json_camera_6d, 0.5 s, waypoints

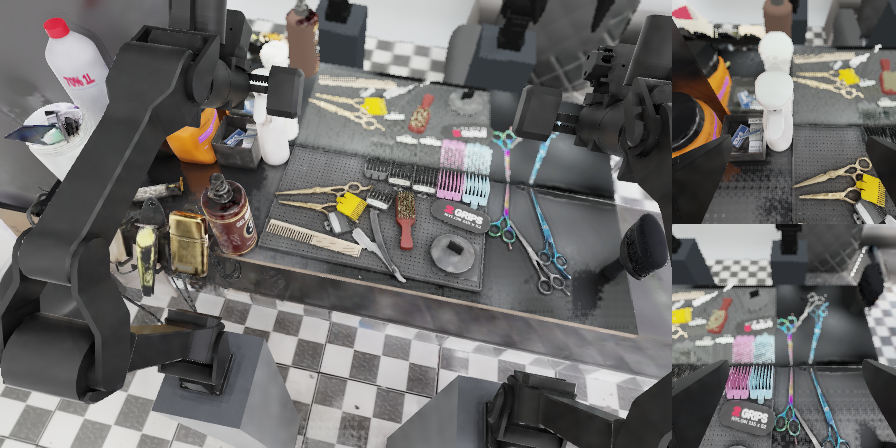R 325 -142 584, 15 -31 94, 98 19 -10, 86. L -125 -200 629, 16 -27 95, 98 18 -11, 86. Camera 709, 1 -52 -85
{"right": {"position": [0.325, -0.142, 0.584], "rotation": [0.150, -0.932, -0.329, 0.977, 0.191, -0.096], "gripper": 0.086}, "left": {"position": [-0.125, -0.200, 0.629], "rotation": [0.138, -0.947, -0.291, 0.978, 0.176, -0.111], "gripper": 0.086}}

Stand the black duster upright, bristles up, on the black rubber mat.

{"right": {"position": [0.380, -0.093, 0.589], "rotation": [0.088, -0.980, -0.176, 0.993, 0.101, -0.067], "gripper": 0.086}, "left": {"position": [-0.169, -0.148, 0.616], "rotation": [0.160, -0.973, -0.165, 0.979, 0.178, -0.102], "gripper": 0.086}}
